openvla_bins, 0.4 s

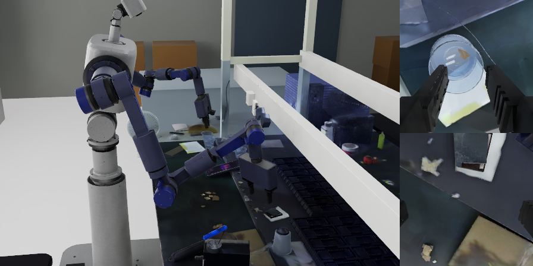R 220 226 1626, 16 88 45, 61 27 -74, 82. L 38 -42 2314, 20 93 29, -22 34 -92, 27. Camera 869, 0 -94 -34

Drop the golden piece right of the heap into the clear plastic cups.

128 128 128 128 128 128 254 127 112 61 129 159 140 100
